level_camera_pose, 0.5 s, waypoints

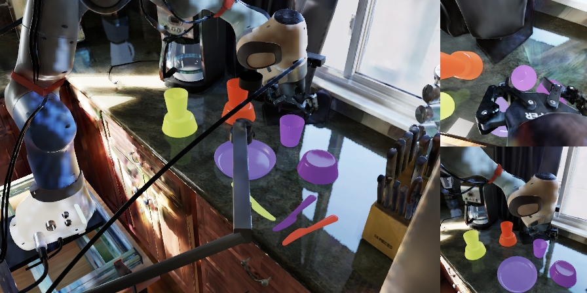R 223 637 1001, 18 96 24, 82 -1 -58, 88. Camera 746, 0 60 80, 100 0 0
R556659500518596524582499442088

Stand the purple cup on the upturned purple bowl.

R556671501515597521580500441088
